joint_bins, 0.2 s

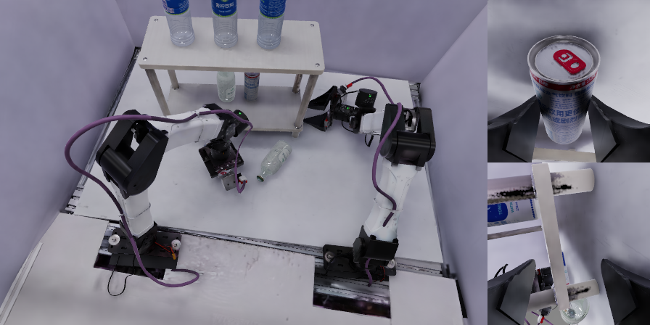R joints -3 135 76 25 -64 59, 481 -165 45, 41 88 -24, -10 -22 -97, 72. L joints -39 106 70 -56 0 111, 281 130 30, -3 2 -100, -52 85 3, 49. Camera -138 25 828, 46 2 -89, 8 -100 2

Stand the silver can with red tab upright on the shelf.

128 129 129 129 129 130 216 128 127 129 127 128 127 68
